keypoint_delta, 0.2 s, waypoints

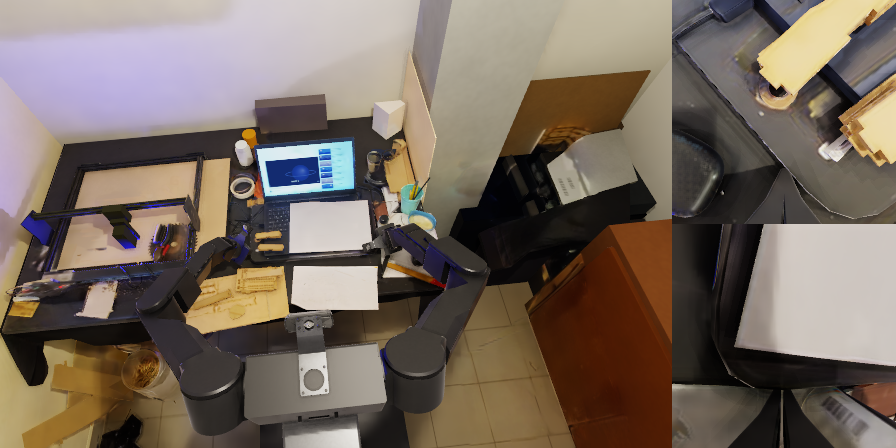R 134 1317 734, -24 88 40, -31 -46 83, 1. L -361 1316 697, 29 87 40, 79 2 -61, 0. Camera 1335, -2 85 52, 100 3 0

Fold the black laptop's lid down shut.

R482498498497501494494496502 L522497502507498498508499499
